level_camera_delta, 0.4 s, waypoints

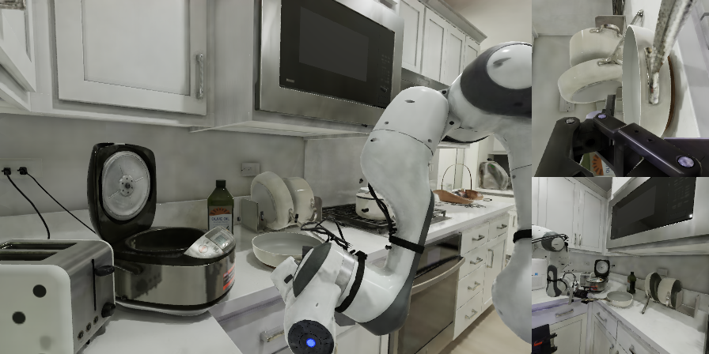R 120 316 704, 15 11 98, -1 99 -11, 87. Camera 385, 0 8 100, 100 -2 0

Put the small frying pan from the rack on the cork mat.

R506498481500502499501
